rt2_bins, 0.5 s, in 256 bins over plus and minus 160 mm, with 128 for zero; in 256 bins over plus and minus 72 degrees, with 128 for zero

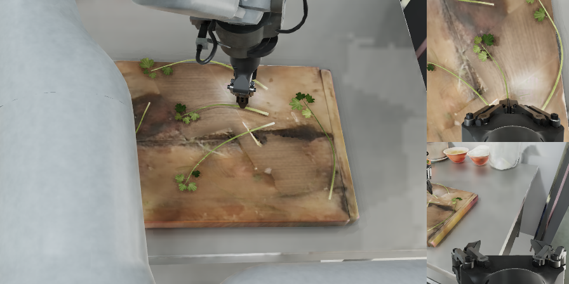R 297 -455 178, 74 30 -60, 38 -92 1, 89. L 511 -25 51, -4 -17 -99, 97 -23 0, 3. Camera 0 198 874, 46 -18 -87, -8 -98 16

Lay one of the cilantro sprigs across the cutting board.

0 128 128 128 128 128 128 0 128 128 121 128 127 128 204
